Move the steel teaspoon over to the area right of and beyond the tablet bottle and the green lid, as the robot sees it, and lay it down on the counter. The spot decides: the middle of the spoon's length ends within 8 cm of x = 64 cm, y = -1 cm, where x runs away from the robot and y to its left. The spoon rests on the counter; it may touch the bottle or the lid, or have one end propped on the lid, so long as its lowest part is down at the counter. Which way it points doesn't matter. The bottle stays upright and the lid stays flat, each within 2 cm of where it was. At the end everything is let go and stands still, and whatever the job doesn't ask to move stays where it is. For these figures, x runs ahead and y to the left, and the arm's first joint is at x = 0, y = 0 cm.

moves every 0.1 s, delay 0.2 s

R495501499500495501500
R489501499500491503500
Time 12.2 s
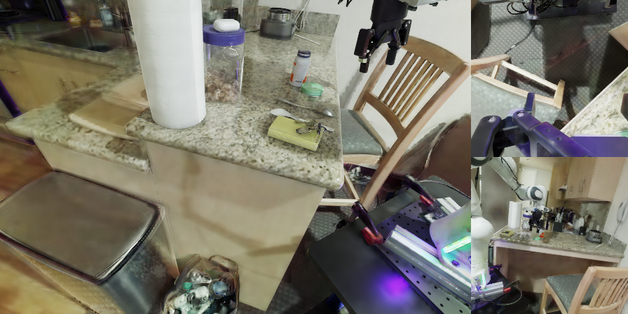C541 R594553403519598491409514460086e638455308

R474503496501484505500
R459505495501479507500
R440508491501474509500
R428509489501471510500
R423510489500470510500
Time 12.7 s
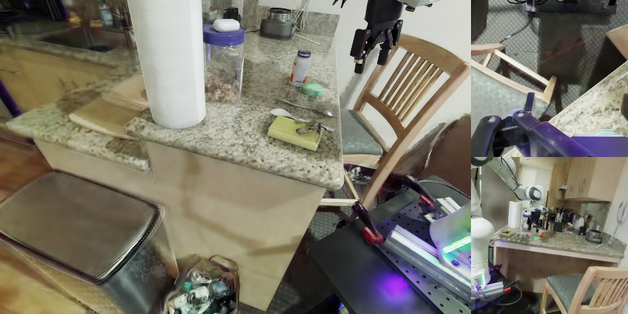C541 R585554401516599494417510445086e637455309

R424510490500469510500
R433508494500470509500
R442506497500472509500
R457503500500476508500
R469501501499480508500
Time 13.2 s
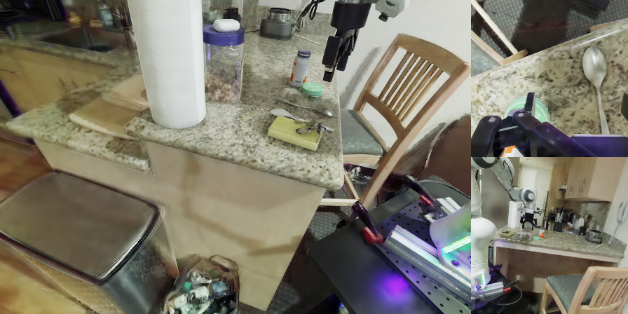C541 R560558396507600500443504418086e634454312

R480499502499487506500
R487498503500492504500
R491497503500496503500
R492498503500497503500
R492498503500498503500
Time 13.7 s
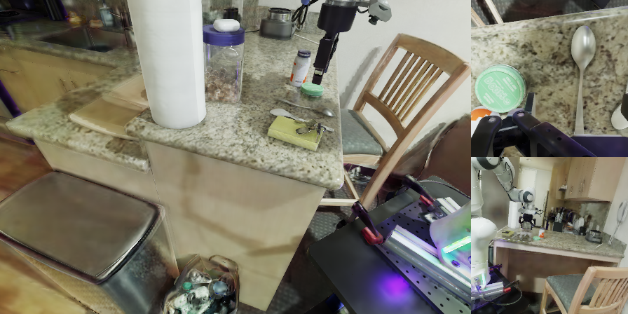C541 R554559396502600500457501410086e633454315

R493498503500498503500
R494498502
R496499501
R498499501
hold
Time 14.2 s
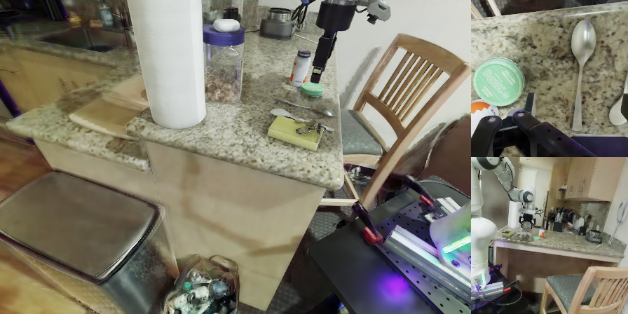C541 R552558396500600500458500409086e633454315

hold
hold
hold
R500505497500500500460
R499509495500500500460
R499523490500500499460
